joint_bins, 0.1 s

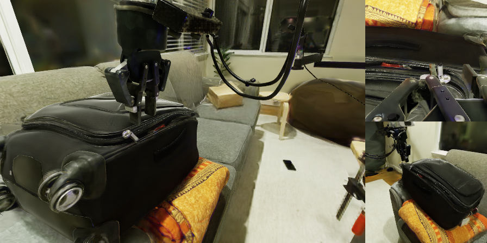R joints 21 15 -4 -118 -3 140 18, 597 176 463, 14 -1 -99, -2 100 -1, 40. Camera 379 419 587, 44 -80 -41, -88 -48 -2

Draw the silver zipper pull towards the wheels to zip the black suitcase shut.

128 128 128 128 128 128 128 115
